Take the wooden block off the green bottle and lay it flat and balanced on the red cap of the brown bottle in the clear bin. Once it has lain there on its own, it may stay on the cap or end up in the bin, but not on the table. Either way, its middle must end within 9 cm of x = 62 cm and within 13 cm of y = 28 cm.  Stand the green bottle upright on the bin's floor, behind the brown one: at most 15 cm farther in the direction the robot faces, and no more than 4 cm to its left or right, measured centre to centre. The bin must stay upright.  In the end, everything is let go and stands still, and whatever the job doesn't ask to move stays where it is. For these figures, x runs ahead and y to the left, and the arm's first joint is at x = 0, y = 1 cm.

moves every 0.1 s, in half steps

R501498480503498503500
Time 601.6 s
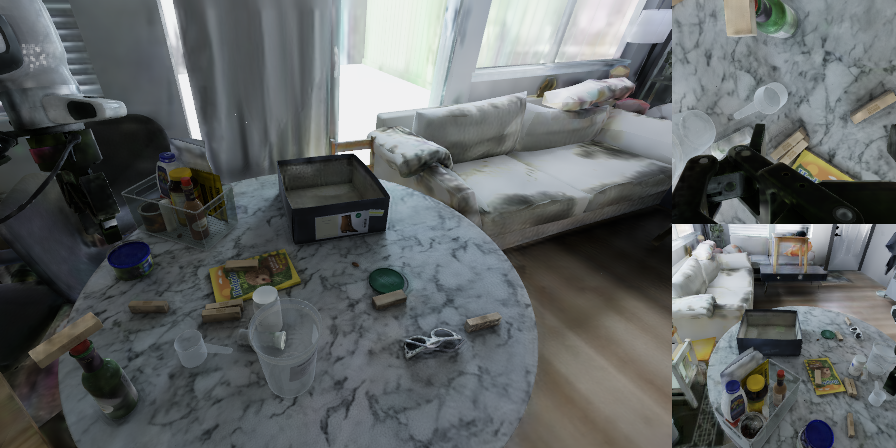C536 R407584351514596476423526558088e345477267

R501498461507498504500
R501496436511496507490
R499492421516494510490
R495492412522492512484
R491492411526490513491
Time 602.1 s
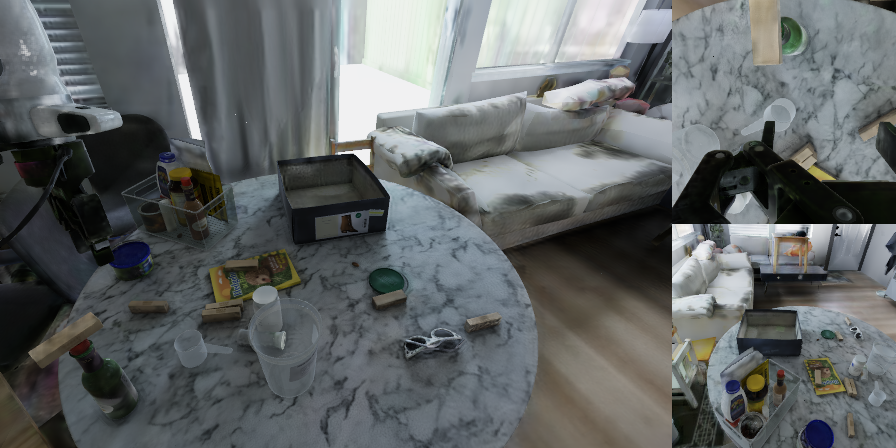C536 R409584340509598480421519558072e341479258

R489496411526490511485
R488498415526490511491
R487498437521492507494
R489500444519492507500
R490500450515494506500
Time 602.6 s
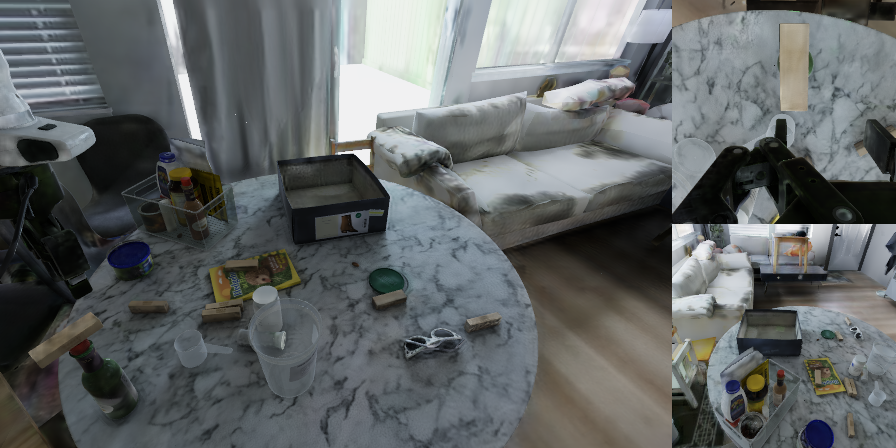C536 R408584328504600492417508556060e333488242

R493502453513494505500
R495500455511494505500
R494498466507496504500
R496498468505496503500
R497498470
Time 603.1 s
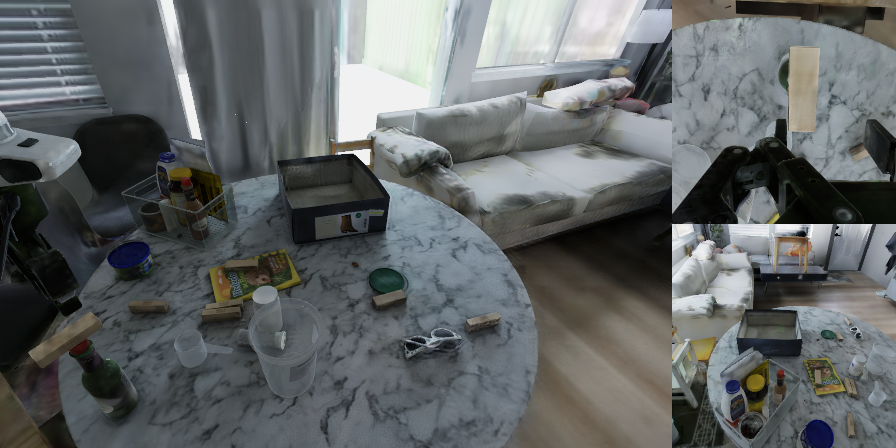C536 R408585322501600497416502555060e328493236

R499500469504496501500
R500500467
R500500465504498501500
R502498467
R502498474
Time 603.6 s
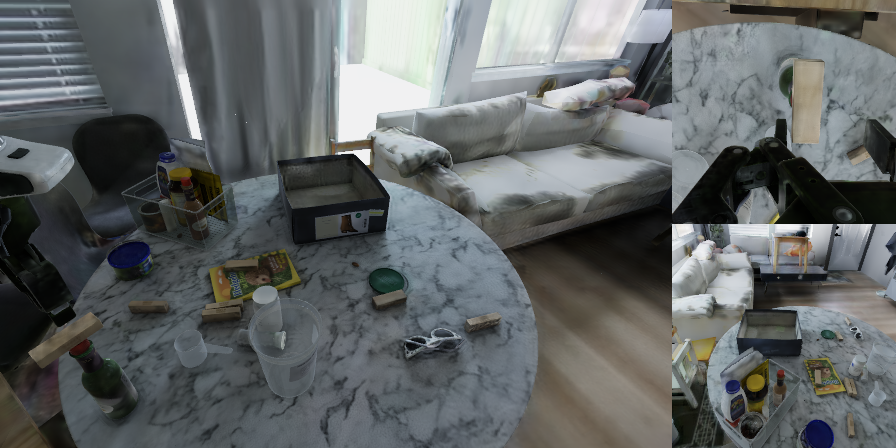C536 R407586319499600500416499554060e326496234

R503496478
R502496482
R502496482
R504496483
R503498486
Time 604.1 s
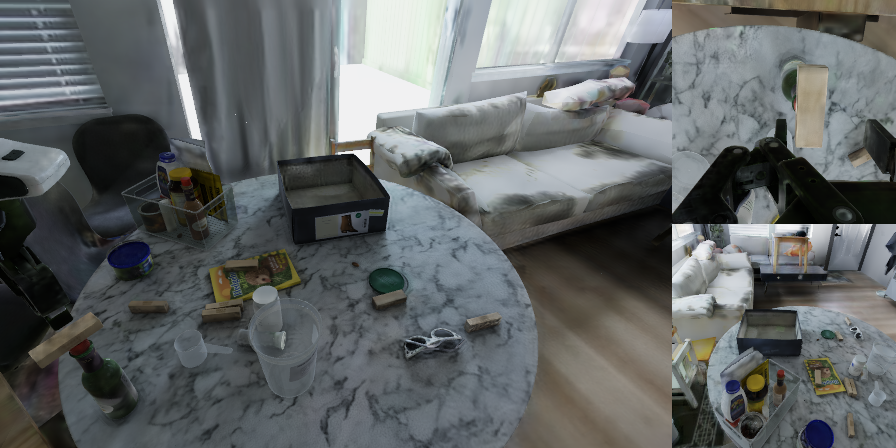C536 R407586318500600500416500554060e324497234

R502498490
R501500496
R500500498
Re508500494
Re508500494
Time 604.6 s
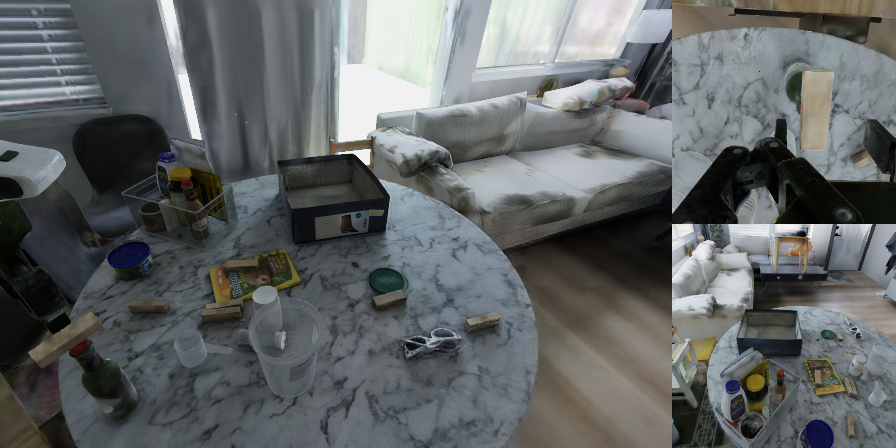C536 R408585317501600500416501554060e323498233

hold
R497500503
R497500505
R497500505
R497500503
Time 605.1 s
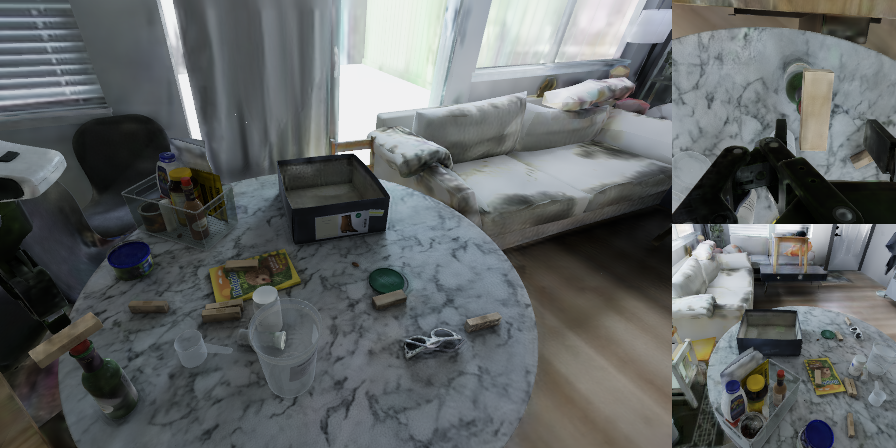C536 R408586317500600500415500553060e324498232

hold
hold
hold
hold
R502518500
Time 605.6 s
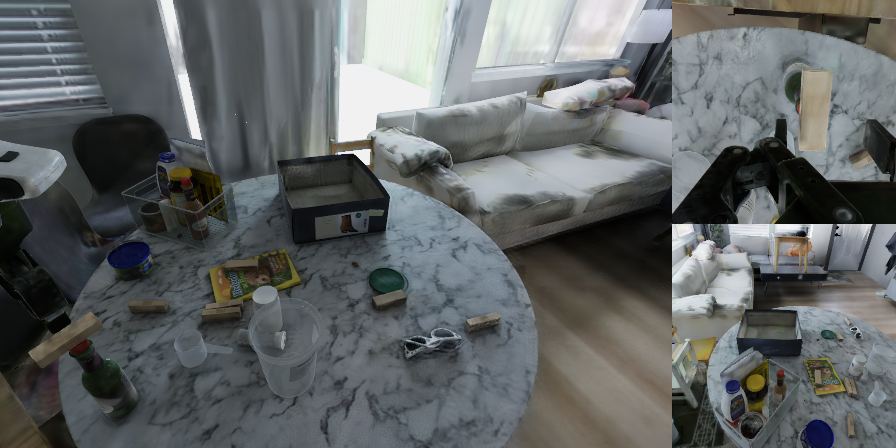C536 R408586317500600500415500553060e324498232

R502532500
R504536501
R505542503
R509540506
R509538506
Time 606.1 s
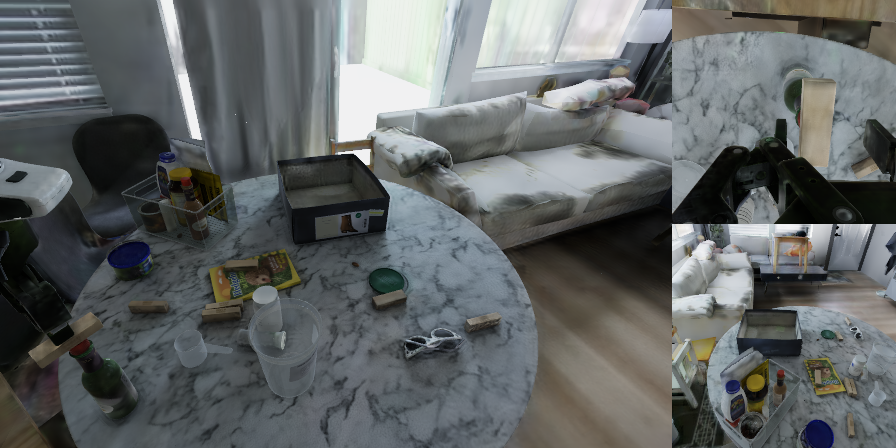C536 R407591316500600499415500553060e325497233

R509532506
R509530504
R511526505
R511526505
R512526503
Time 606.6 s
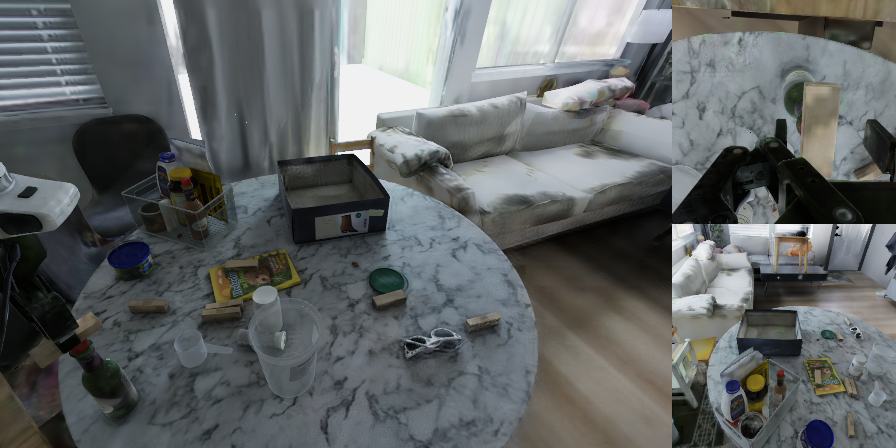C536 R407595316500600499415500553060e327496233

R509520504
R506516508e552504464
R503510513504502499460
R501504511504502499460
R504500509504502499460e505500497
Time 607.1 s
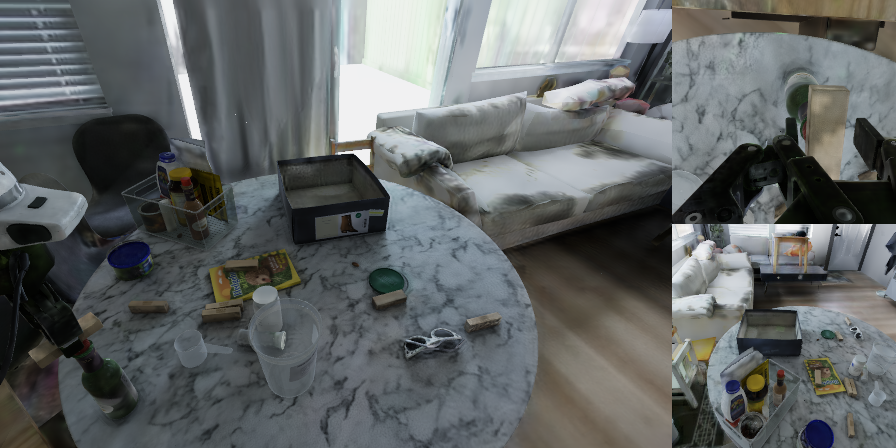C536 R407598316499600499415500553042e335496228

R505498505502502499460e493498504
R505498503502502499463
R505498503502502499474
R504500501502502499476
R502500500500502500476
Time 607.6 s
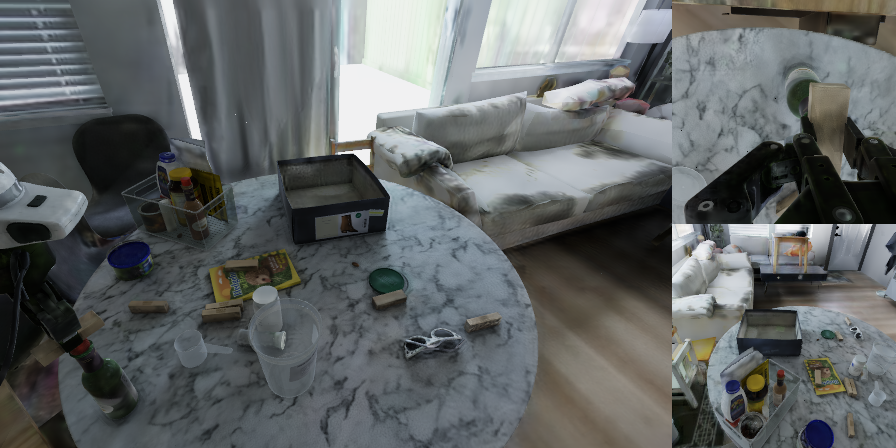C536 R408597317500600500416500554025e335497228

R500500500500500500476e494498507
Re494498507
hold
hold
hold
hold
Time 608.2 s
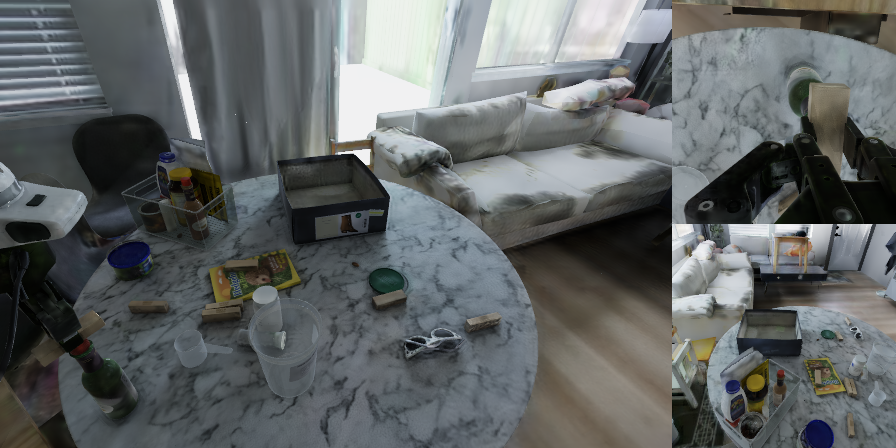C536 R408597317501600500416501555025e334497228

R498502501
R496502501
R498502501
hold
hold
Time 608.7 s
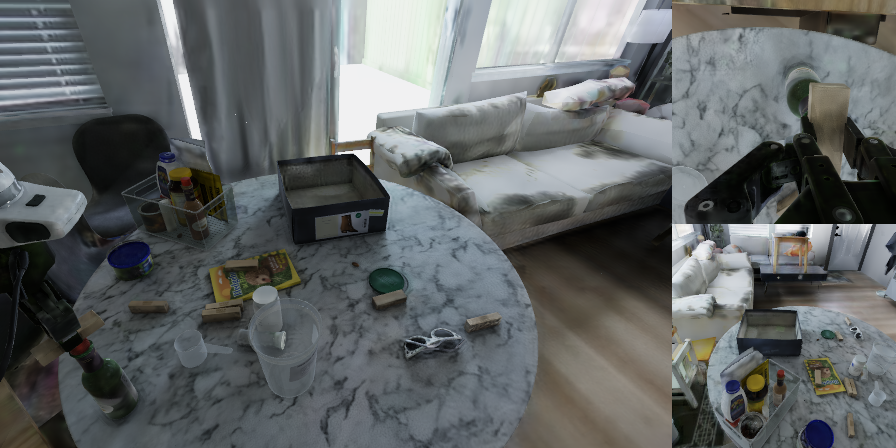C536 R408597317500600500416500554025e334496228

hold
R500478502
R499452504
R499430522500490500490
R499412537500480500490
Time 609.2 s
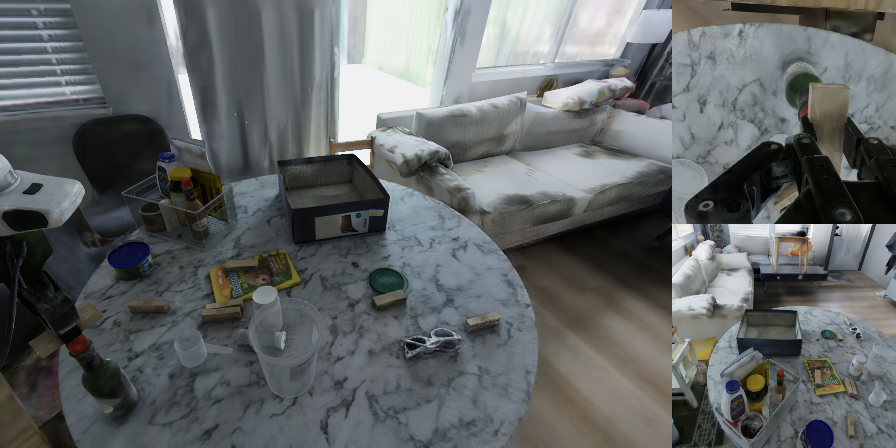C536 R408593319501600501415500552025e334496228

R493424560498470501490
R489442578498466501490
R489466588495462503490
R491482593493462504490
R496490598493460502490
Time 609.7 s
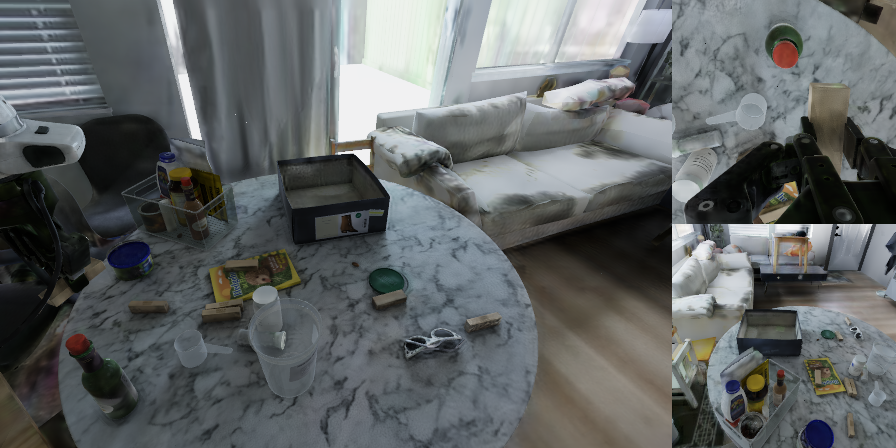C536 R406585332501600503405500532025e345492230

R500494601493460502490
R501496603493458502490
R503496606493458502490
R505494606496458501490
R505496606496456501490
